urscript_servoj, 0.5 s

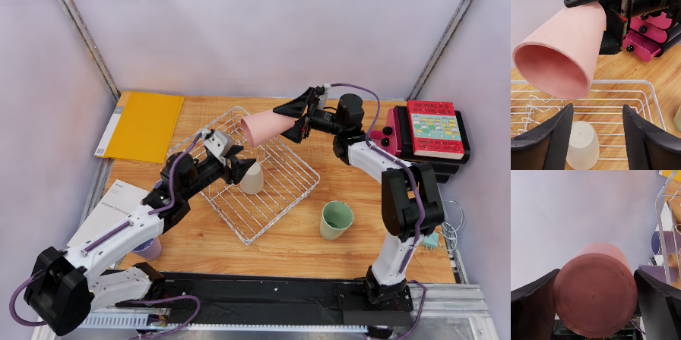R joints 14 106 69 35 -55 90, 414 -39 285, 35 93 -1, -3 0 -100, 70. L joints -35 64 40 22 13 1, 297 48 286, 66 -75 -2, -75 -66 0, 45. Camera -167 9 974, 52 2 -86, 1 -100 -1
servoj([0.2482, 1.8442, 1.2088, 0.6067, -0.9590, 1.5769]) # right
rq_move(46) # right
servoj([-0.6129, 1.1241, 0.6911, 0.3917, 0.2350, 0.0098]) # left
rq_move(120) # left

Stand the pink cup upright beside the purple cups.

servoj([0.2539, 1.8470, 1.2121, 0.5972, -0.9627, 1.5731]) # right
rq_move(166) # right
servoj([-0.6101, 1.1238, 0.6898, 0.4001, 0.2414, 0.0052]) # left
rq_move(117) # left
